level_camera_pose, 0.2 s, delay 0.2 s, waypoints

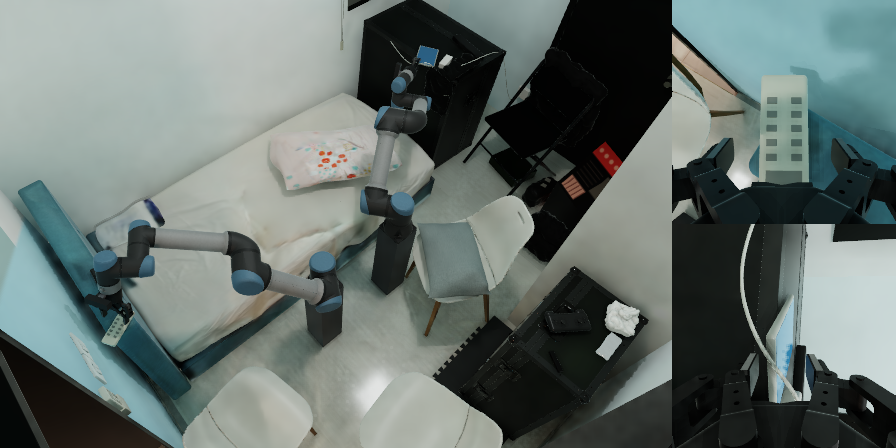R 484 1908 2365, 48 18 86, 9 -98 16, 42. L -812 1766 738, -12 93 -36, -95 0 32, 85. Camera 2775, 1 83 55, 100 -1 0
R621977841548518586509402516042 L297942435488593464405500532085

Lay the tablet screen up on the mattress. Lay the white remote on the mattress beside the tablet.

R624980845549501587501400501042 L295948431488593465405500532085
